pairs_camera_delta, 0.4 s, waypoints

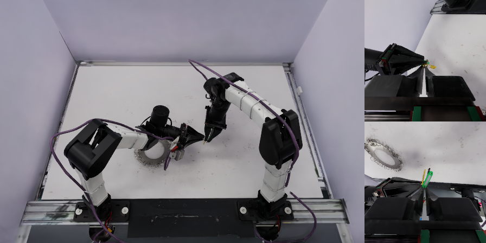R 100 61 910, -22 66 72, 96 26 5, 3. L 72 65 918, 95 30 2, -28 86 44, 3. Camera 946, 0 -52 -86

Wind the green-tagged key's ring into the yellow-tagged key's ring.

R: position x=+1 y=-2 z=+2 rotation rx=+0.8 ry=+0.3 rz=+0.0 grip=-3 | L: position x=+5 y=+2 z=-1 rotation rx=+0.0 ry=+0.8 rz=+0.5 grip=-3
